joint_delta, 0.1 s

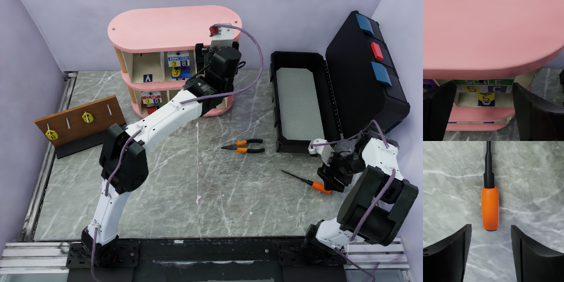R joints -31 83 51 -61 -24 -93, 211 -382 65, 19 37 -91, 88 -47 -1, 44. L joints -44 124 117 -11 -48 -11, 518 -20 299, 98 9 -16, 9 -100 0, 64. Camera -185 13 961, 52 -3 -85, -2 -100 2

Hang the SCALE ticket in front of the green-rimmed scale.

R500500500500500500499 L499500494498500502460
